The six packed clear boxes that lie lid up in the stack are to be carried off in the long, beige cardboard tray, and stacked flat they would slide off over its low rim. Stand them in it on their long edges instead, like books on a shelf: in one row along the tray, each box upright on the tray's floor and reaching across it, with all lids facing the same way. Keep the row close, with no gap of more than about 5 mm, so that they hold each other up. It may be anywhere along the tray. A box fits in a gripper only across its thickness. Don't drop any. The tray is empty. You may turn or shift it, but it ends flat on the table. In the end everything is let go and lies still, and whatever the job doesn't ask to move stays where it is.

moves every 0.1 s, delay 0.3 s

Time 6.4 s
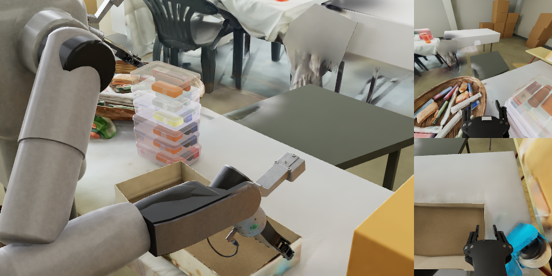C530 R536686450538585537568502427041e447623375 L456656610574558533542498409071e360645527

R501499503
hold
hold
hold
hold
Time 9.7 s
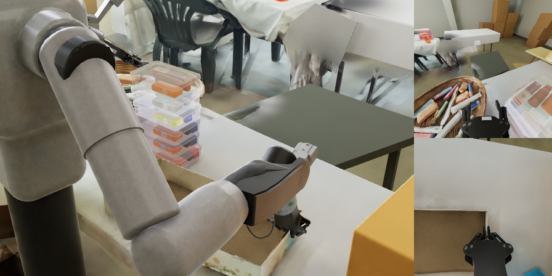C530 R547699476522590538585501447003e487623386 L456656610574558533542498409071e360645527

hold
hold
hold
hold
hold
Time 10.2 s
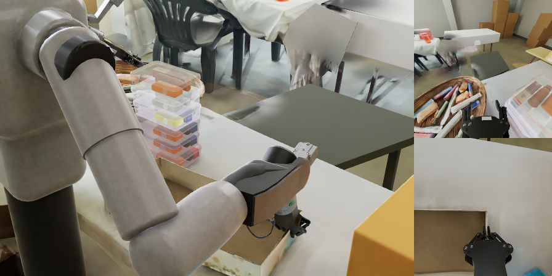C530 R547699476522590538585501447003e487624386 L456656610574558533542498409071e360645527

hold
R500497501
R501493502500499500498
R502492507501497500498
R504492510501496499498
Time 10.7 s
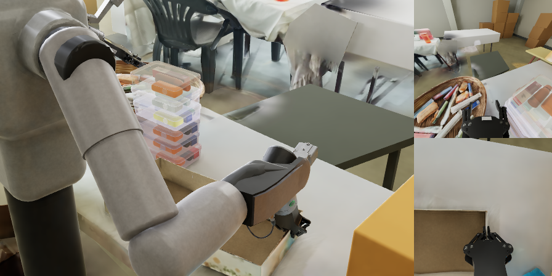C530 R547699476522590537585501447003e487624386 L456656610574558533542498409071e360645527

R508495520500491499498e525489512
R510496531500487499498e533488521
R513495522500491498499
R511495525500491499499
R509498531500488499499
